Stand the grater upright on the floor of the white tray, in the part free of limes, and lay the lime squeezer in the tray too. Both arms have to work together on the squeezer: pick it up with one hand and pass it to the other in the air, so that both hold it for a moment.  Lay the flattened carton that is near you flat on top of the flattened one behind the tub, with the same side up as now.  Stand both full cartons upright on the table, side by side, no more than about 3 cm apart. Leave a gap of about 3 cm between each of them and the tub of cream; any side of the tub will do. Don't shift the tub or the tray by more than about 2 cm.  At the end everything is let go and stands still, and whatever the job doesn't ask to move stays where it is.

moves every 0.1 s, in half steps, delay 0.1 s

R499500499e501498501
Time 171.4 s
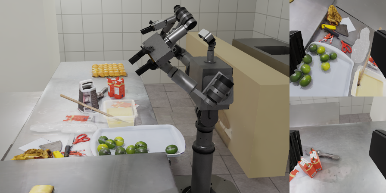C520 R493590826408537488489506599072e530609874 L489591586420560490460461583072e513596627

R497498491504498496500e507490502 L500498503
R495500483510494490500e513482502 L500496503
R491502476513492488500e516476502
R484506468515490483500e518468499
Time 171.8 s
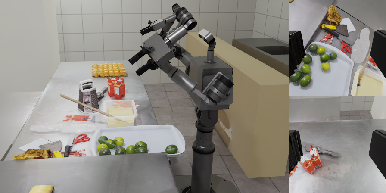C520 R491591822411543487486501599072e532606874 L489591586420560490460461583072e513596627

R478510463516490479500e518460496
R474516455518488475500e517452492
R467522448519486474500e515446486
R458530444516488471500e509440480
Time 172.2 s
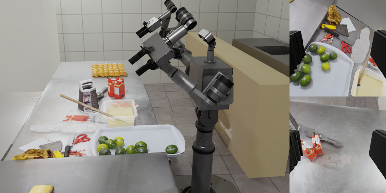C520 R485594813422560485475492597072e535597872 L489591586421560490460461583072e513596627

R453540442516488468500e502438473
R449548441514488468500e494438464
R444556438511488468500e483442458
R438566440511490468500e474444453
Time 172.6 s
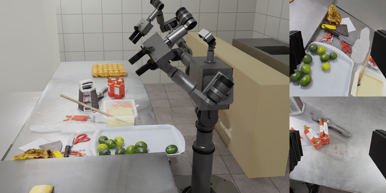C520 R474605799440579485464490593072e534586866 L489591586421560490460461583072e513596627

R436576444509492469500e466450447
R438584449506494472500e459460445
R436592453504496475500e453472445
R437596460505498476500e449480443
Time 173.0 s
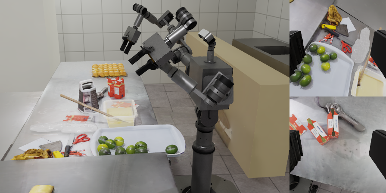C520 R459623788459590486458495590072e526577855 L489591586421560490460461583072e513596627

R444596467505498479500e448488445
R450594473503500483500e450496451
R457588480503500486500e455504455
R465580486503500489500e459508462
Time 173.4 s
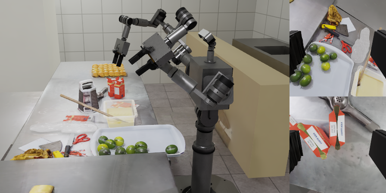C520 R448643783472595488457499590072e516576845 L489591586421560490460461583072e513596627

R472564488502500490500e467508468
R480546491502500493500e475506474
R490526493e486504485
R496506493e495502494
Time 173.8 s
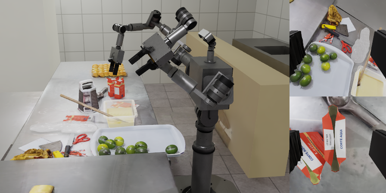C520 R443654782477597490458500591072e511577841 L489591586421560490460461583072e513596627

R499498493
R499496493
R499494493
R500494492
R500496494
R500498497
hold
R500510497500498500476
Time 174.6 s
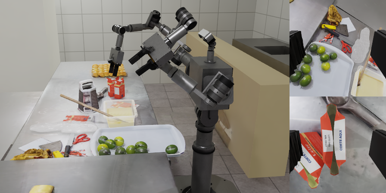C520 R443655783477597490458500591072e510578840 L489591586421560490460461583072e513596627

R497522497500498500476
R499528499500498500493
R500528497
R500528497
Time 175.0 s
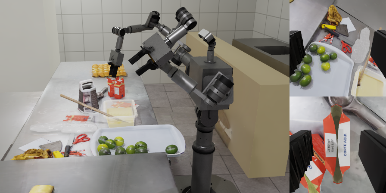C520 R443659781477597488456500590048e509579840 L489591586421560490460461583072e513596627

R499528499
R500528500501498499500
R501526499
R500524497
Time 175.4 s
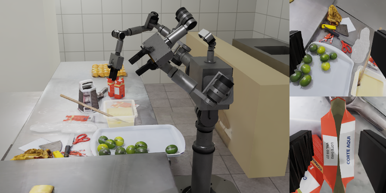C520 R443666780477597488455500589048e508580839 L489591586421560490460461583072e513596627

R499520499
R500514500
R500510500
R500506500
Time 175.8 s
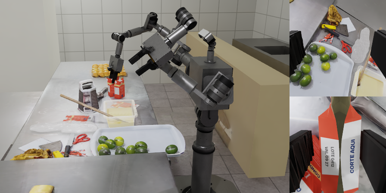C520 R442668780477597489455500589048e507581839 L489591586421560490460461583072e513596627

hold
R500502500500500500475
R500502500500500500475
R500500500499500499490
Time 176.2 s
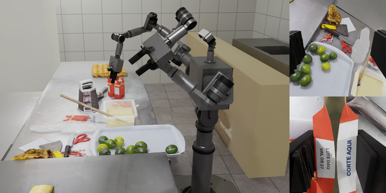C520 R442669781477597489455499589032e507581839 L489591586421560490460461583072e513596627

R501500499499500499491
R501500499500500500491
R500500500500500500491
R493494507
R486488511
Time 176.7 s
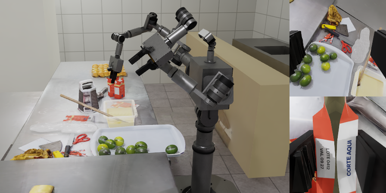C520 R442669781477597489455500589032e507581839 L489591586421560490460461583072e513596627

R488450508
R494414505
R493402498
R493402498
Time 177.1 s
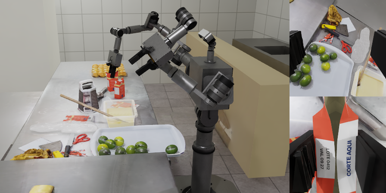C520 R440652784478597490456500590032e509578838 L489591586421560490460461583072e513596627

R494402500
R493402501
R494402500
R494402500
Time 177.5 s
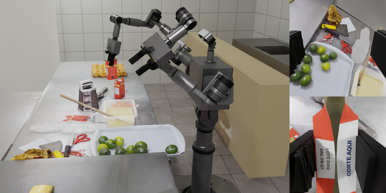C520 R439633784478597490456500590032e510574834 L489591586421560490460461583072e513596627

R497444500
R497486497
hold
hold
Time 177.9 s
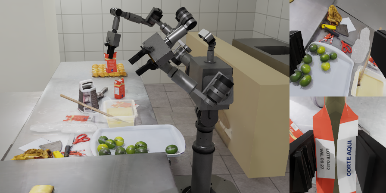C520 R439626784478597490456500590032e510572831 L489591586421560490460461583072e513596627

hold
R500498486501496501490e500498494
R501494449501486504490e494492473
R508492398503472506490e489486445
R521494353503460506490e485484415
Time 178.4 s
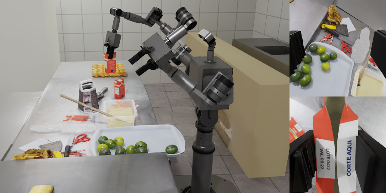C520 R439625773477597488446497584032e509570823 L489591586421560490460461583072e513596627

R538500316503452506490e486486392
R560512289505444506490e491492371
R585528276506438503490e498500358
R615546273506436500490e507510353
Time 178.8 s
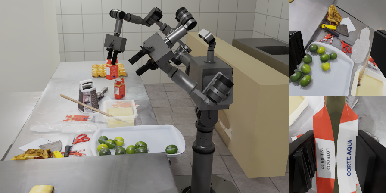C520 R451627728480596481417493555032e508569799 L489591586421560490460461583072e513596627

R638562282504436499490e518518356
R655572303503438497490e528526364
R665576331503444494490e533534378
R658574361503452492490e536536392
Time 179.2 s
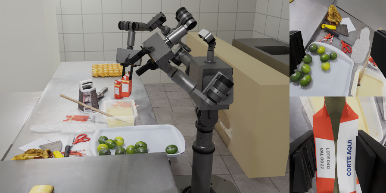C520 R488643681494597476400496507032e513574768 L489591586421560490460461583072e513596627

R639566396502460493490e535534415
R608552431500470494490e527526441
R565530464502482496490e516516468
R522512488501494499490e507506487
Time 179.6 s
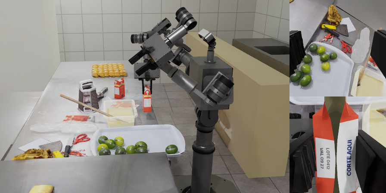C520 R507652667503597476401500488032e518579756 L489591586421560490460461583072e513596627

R503502497
hold
hold
hold
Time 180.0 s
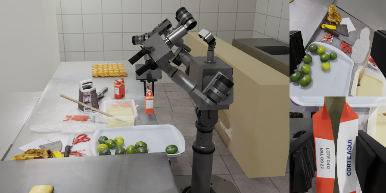C520 R507652667503597476401500488032e518580754 L489591586421560490460461583072e513596627

R497510497
R495522491
R495526491
R496526493
R495526491
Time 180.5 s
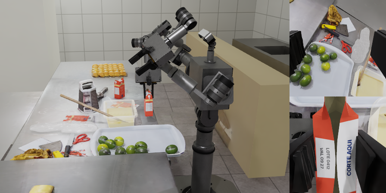C520 R506657666503597476401500488032e517582753 L489591586421560490460461583072e513596627

R497516494
R497516494
R496522493
R496526493e487522495
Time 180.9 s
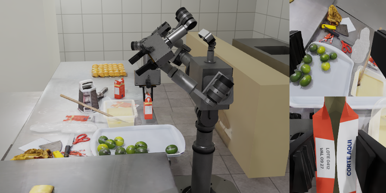C520 R505662664503597476401500488032e517585751 L489591586421560490460461583072e513596627

R495528491e486524494
R496528490
R499516496
R499514496
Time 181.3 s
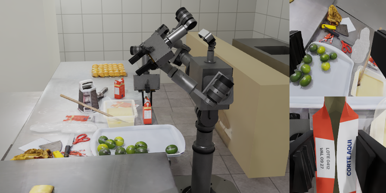C520 R504667663503597476401500488032e515589750 L489591586421560490460461583072e513596627

R497518494
R499514496
R499508499
R499504499
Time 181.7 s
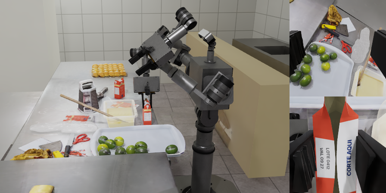C520 R504669662503597476401500488032e515591749 L489591586421560490460461583072e513596627

R499502499
R499502499500500500524
R500502500500500500524
R500500500500500500507
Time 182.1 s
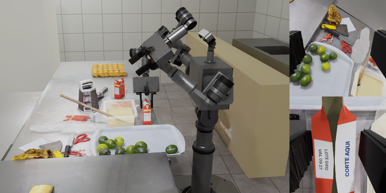C520 R503669661503597475401500488056e515591749 L489591586421560490460461583072e513596627

hold
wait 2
R500464500
R500428500
R500416497
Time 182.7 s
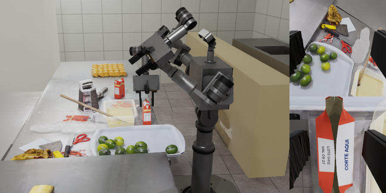C520 R503662662503597476401500488056e517590748 L489591586421560490460461583072e513596627

R500418497
R500454497
R500490497
hold
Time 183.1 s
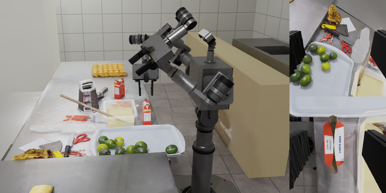C520 R503651661502597475401500489056e520587748 L489591586421560490460461583072e513596627

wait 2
R496498504e496496507
R478496518500504500500e484492518
R457492536500508500500e469488535
R439488555500512497500e459484550
R424488574502516496500e450482564
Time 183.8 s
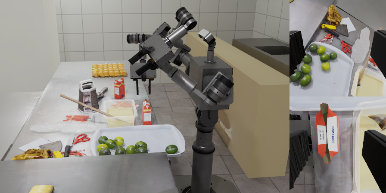C520 R496649668503597475400501493056e515585755 L489591586421560490460461583072e513596627

R414486590500518497500e445484579
R409486605500520497500e444484595
R406490622500522497500e446488609
R410494635500522497500e451492620
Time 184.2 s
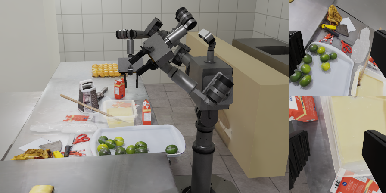C520 R476647691501597476400503508056e504582774 L489591586421560490460461583072e513596627

R418496643500522497500e460496629
R425498651499524499500e469502636
R439504651500524500500e482506638
R448506651499524501500e495510637
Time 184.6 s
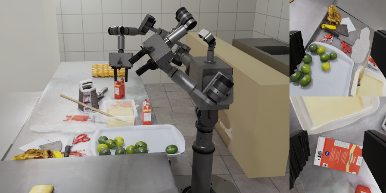C520 R460648727497597476404504526056e497582806 L489591586421560490460461583072e513596627

R461508647499522501500e506516635
R475512642499520501500e516518625
R484514628500518503500e524518612
R490514614500518503500e527520596
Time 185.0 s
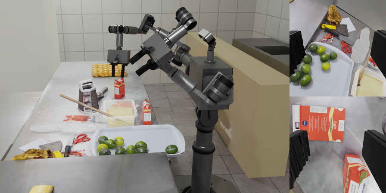C520 R455651756492597477408502540056e500585830 L489591586421560490460461583072e513596627

R496512595500516503500e530518581
R501510576500512503500e527514563
R501508557500508503500e523512547
R502506531e512506524
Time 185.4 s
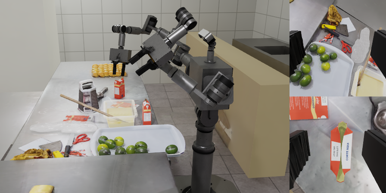C520 R455653771488597478412500547056e505588843 L489591586421560490460461583072e513596627

R500502511e505502509
hold
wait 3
R500512500
R501524501
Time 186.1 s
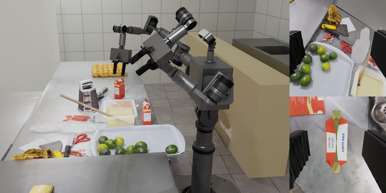C520 R455653771488597477412500547056e506589845 L489591586421560490460461583072e513596627

R501528501500502500500
R500528503
R500524503
R501524501
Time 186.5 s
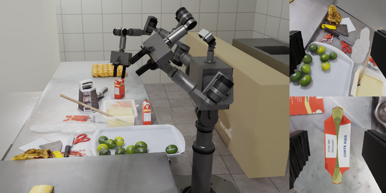C520 R455659771488597477412500547056e505590846 L489591586421560490460461583072e513596627

R501526501
R501528501
R501528501501502499500
R500524503
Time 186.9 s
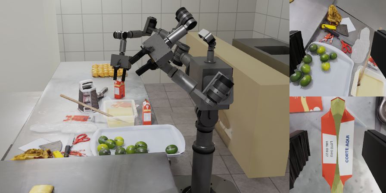C520 R455665772488597477412500548056e505591846 L489591586421560490460461583072e513596627

R500520503
R501520501
R500514500
R500510500
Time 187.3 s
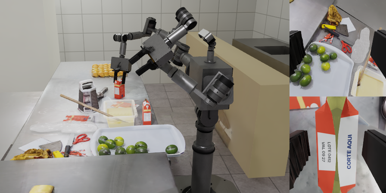C520 R455668772488597478412500548056e505592846 L489591586421560490460461583072e513596627

R500506500
hold
R501500501500500500467
R500500500500500500467
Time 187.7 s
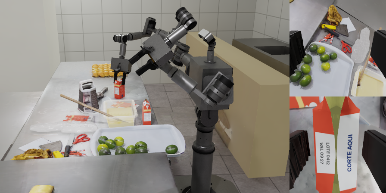C520 R455669772488597478412500548035e505592846 L489591586421560490460461583072e513596627

R500500500500500500488
R500500500500500500490
R500500500500500500490
R500500500500500500490
R512468489
R522434477
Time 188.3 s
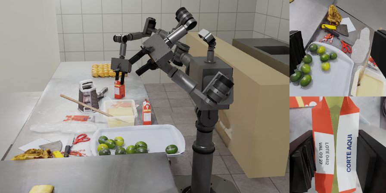C520 R457666772489597480413500549033e505591845 L489591586421560490460461583072e513596627

R534432460
R544440447
R548442446
R547440445
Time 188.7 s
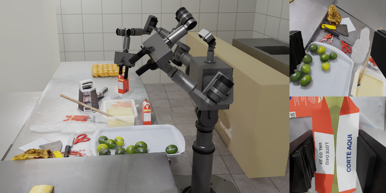C520 R466653761488597479413500549033e505586840 L489591586421560490460461583072e513596627

R547444448
R548444446
R548444446
R545442446
